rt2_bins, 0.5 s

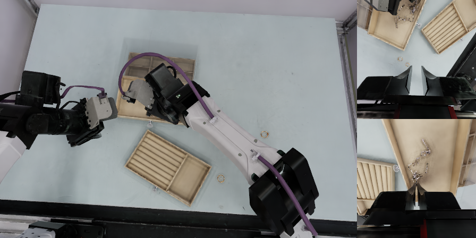R 365 46 52, 18 36 -91, 96 -26 9, 4. L 287 229 126, 22 -50 -84, -91 -41 1, 26. Camera 147 1 753, 28 2 -96, 6 -100 0

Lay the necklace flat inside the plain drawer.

0 128 121 126 123 129 128 253 128 128 128 128 128 128 178
